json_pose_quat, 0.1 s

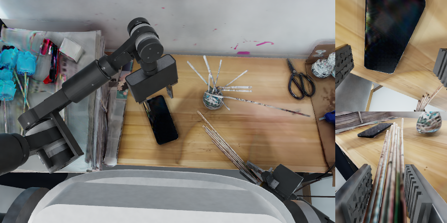R 200 -236 46, 60 75 -28, 75 -65 -12, 28. L 395 41 84, -29 -16 -94, 58 -82 -4, 76. Camera 62 -3 1022, 30 1 -95, 5 -100 0
{"right": {"position": [0.200, -0.236, 0.046], "rotation": [0.294, -0.743, -0.300, -0.521], "gripper": 0.028}, "left": {"position": [0.395, 0.041, 0.084], "rotation": [0.031, 0.939, 0.301, -0.165], "gripper": 0.076}}

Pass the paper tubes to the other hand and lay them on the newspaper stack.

{"right": {"position": [0.228, -0.190, 0.051], "rotation": [0.311, -0.731, -0.308, -0.524], "gripper": 0.023}, "left": {"position": [0.386, 0.027, 0.092], "rotation": [0.021, 0.926, 0.336, -0.171], "gripper": 0.070}}
